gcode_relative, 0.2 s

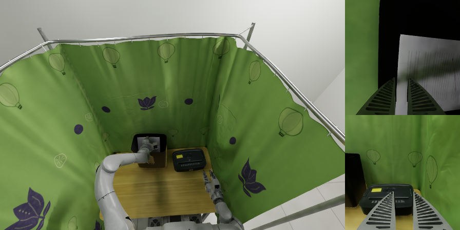R 411 -258 304, 93 4 -36, 4 -100 1, 40. L 765 212 278, 83 3 -55, -55 -2 -83, 26. Camera -51 27 1428, 69 -4 -72, -6 -100 -1

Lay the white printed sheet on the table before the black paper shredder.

T1 G91 G1 X0.0 Y0.0 Z0.0 A0.0 B0.0 C0.0 S40.4
T2 G91 G1 X0.0 Y-0.1 Z-0.3 A0.0 B0.0 C0.0 S27.0
